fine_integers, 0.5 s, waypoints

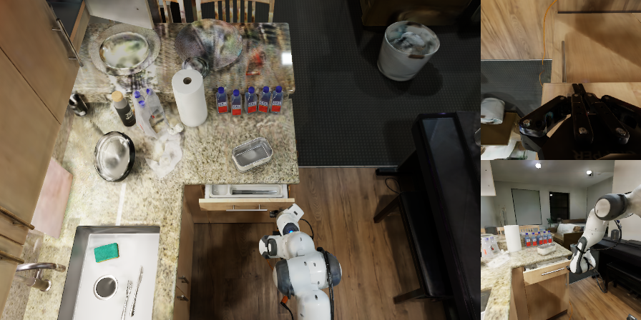R 686 20 -130, 54 -2 -84, 4 100 0, 0. Camera 105 257 1585, 46 -2 -89, -4 -100 1
68578,2038,-12959,579,25676,-142,0

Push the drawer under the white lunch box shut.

76165,1973,-13112,441,25523,-122,21
